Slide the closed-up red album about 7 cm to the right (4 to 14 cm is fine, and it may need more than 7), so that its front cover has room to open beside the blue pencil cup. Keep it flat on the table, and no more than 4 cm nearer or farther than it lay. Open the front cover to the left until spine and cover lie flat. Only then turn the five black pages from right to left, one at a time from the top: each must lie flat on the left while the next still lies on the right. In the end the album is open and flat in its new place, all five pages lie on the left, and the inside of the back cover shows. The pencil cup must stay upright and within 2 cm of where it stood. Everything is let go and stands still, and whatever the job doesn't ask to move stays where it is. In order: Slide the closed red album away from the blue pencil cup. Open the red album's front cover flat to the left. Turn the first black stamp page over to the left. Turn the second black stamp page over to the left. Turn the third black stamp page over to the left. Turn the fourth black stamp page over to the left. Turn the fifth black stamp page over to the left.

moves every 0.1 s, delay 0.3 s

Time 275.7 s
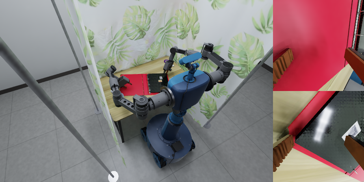C551 R588780545476594474436465432068 L484780498563576518577436503068

R497489502495509502500
R497489502495506502500
R497487502495506502500
R497486501495506502500
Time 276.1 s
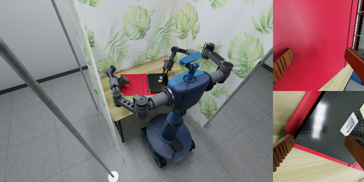C551 R587777545470591471428459444068 L484780498562576518577436503068

R497488501496505502500
R497488501496505502500
R497487502495505502500
R497486502495505502500
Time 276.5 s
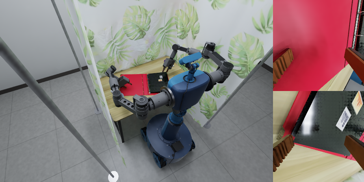C551 R586772546465588468425453454068 L484780498562576518577436503068

R496487501496504502500
R493478502493507504500 L512480500499500499500
R489468503490510506500 L523459501499501498500
R485466503491511507500 L532457502499502499500
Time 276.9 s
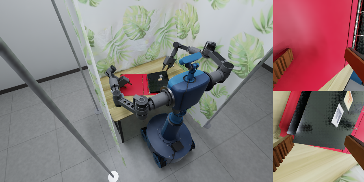C551 R584766547460584465424448462068 L484780498562576518577436503068

R482467503492511506500 L539464502499502499500
R478469501494511505500 L540467502499502498500
R475472499496511504500 L537468502
R486485500499505503500 L521482501
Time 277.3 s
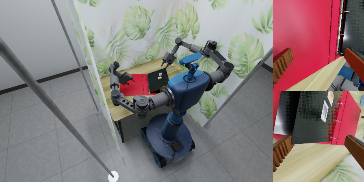C551 R579753548447575461424437483068 L498765498564575514576435503068

R497496500 L505495500
hold
hold
hold
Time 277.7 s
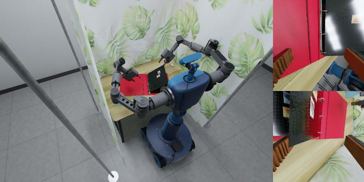C551 R572745548441572464426434491068 L507756499565574514575434503068

R486489499499505501500 L514487501499501499500
R473479497499510502500 L527474502
R468477495502510503500 L531471502499502499500
R468478496503510503500 L529473501
